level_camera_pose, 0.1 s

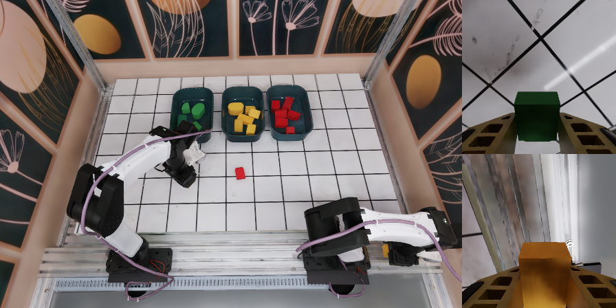R 443 877 170, 6 100 1, -12 1 -99, 29. L -182 877 407, 0 100 0, 76 0 -65, 31. Camera 956, -2 87 50, 100 2 0
R611719292506600501488501401029 L454719352500600500576500435031

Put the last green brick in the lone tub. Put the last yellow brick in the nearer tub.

R611719293506600501488502401000 L454719352500600500576500435000
